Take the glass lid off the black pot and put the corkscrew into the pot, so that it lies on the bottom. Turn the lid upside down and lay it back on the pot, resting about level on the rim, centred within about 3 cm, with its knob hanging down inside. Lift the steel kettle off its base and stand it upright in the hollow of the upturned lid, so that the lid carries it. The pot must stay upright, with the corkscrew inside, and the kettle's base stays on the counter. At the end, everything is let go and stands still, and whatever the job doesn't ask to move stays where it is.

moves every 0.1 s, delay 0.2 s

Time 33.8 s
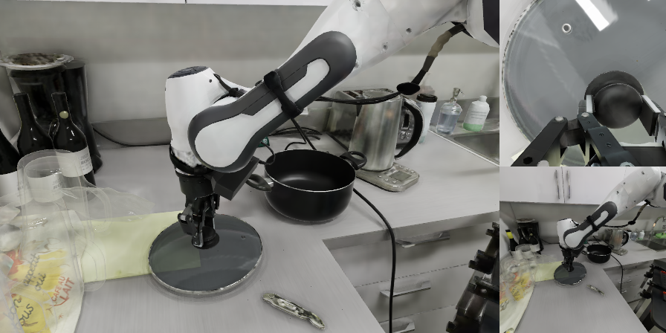C528 R481616389505600501463502407047e582498359

R482506497499503505490
R483506497499503505490
R483506497499503505524
R483506497499503505524
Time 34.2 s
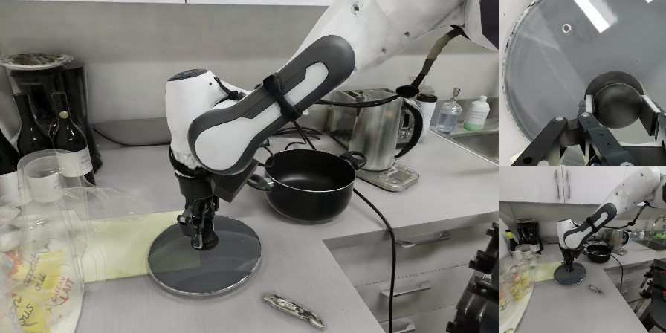C528 R481617389504600501463502407047e582499359

R486506496499503504524
R491506496499502502517
R497508496499502501508
R500508498
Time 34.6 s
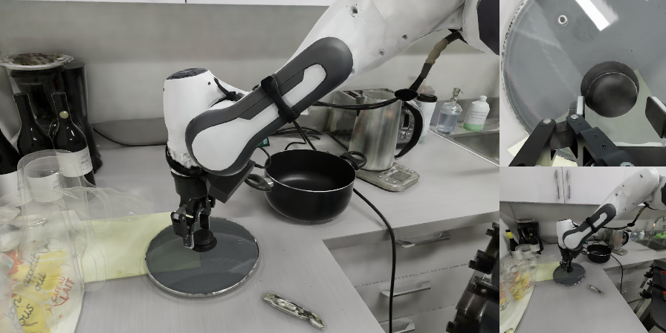C528 R477616389500600501461501408071e581500359

R501506499
R502502499
hold
R501498499
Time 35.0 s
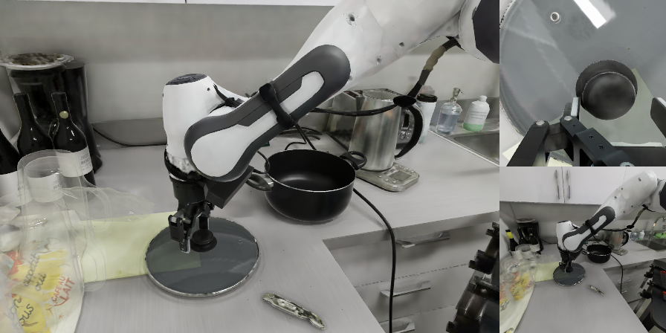C528 R476619388500600501460501408071e581502360

R501498499
R501498499
R502498500
R502498500
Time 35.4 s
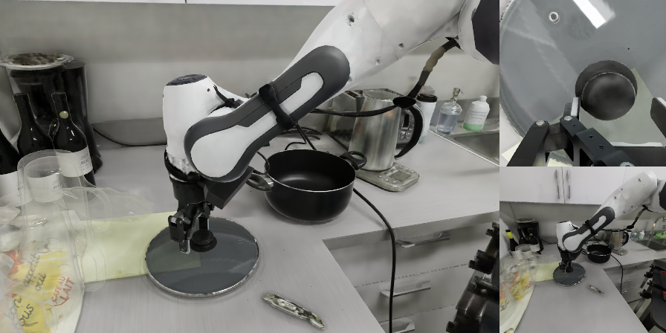C528 R476619388500600500460500408071e581502360

R502498500
R502498500
R502498500
R502498500
R502498500
R502499500
R502499500
R503500500
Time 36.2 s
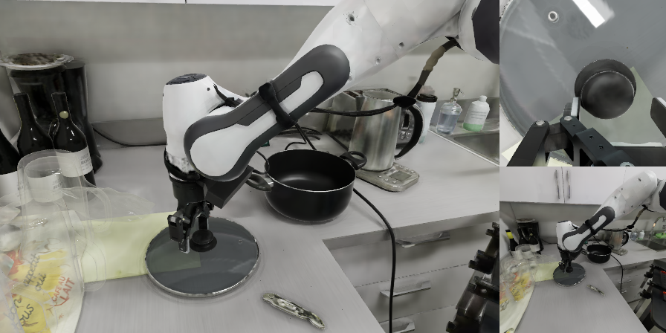C528 R476618388500600500460500408071e581502360

R503500500
R503500500
R503500500
R502500500
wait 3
